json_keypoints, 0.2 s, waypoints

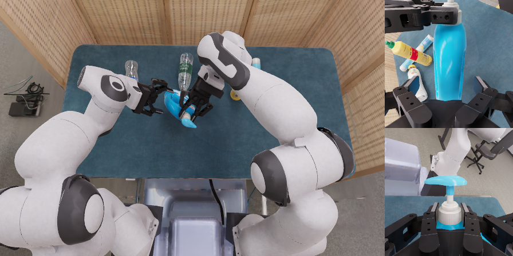R 394 72 269, -71 43 -56, 19 88 43, 33. L 460 159 242, 11 -73 -67, -72 41 -57, 85. Camera 57 32 1156, 31 2 -95, 9 -100 1
{"right": {"points": [479.9, 20.5, 335.8, 389.4, 48.4, 257.3, 399.5, 95.4, 280.5]}, "left": {"points": [446.7, 246.8, 322.5, 422.6, 180.2, 212.4, 497.9, 137.5, 271.7]}}

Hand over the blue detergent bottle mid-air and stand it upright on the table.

{"right": {"points": [479.8, 20.7, 335.9, 392.5, 63.1, 264.6, 396.3, 80.7, 273.3]}, "left": {"points": [447.6, 242.6, 315.0, 425.8, 177.7, 204.3, 498.3, 135.7, 260.7]}}
